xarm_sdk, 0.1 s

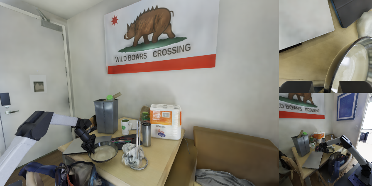R 477 72 72, 39 -38 -84, 36 -78 52, 8. Camera 70 -605 572, 82 56 -12, 56 -83 -1
arm.set_servo_cartesian([476.6, 71.6, 72.3, 148.4, -9.9, 30.7])
arm.set_gripper_position(96)

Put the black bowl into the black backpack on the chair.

arm.set_servo_cartesian([453.9, 72.2, 111.1, 149.8, -18.2, 16.5])
arm.set_gripper_position(0)
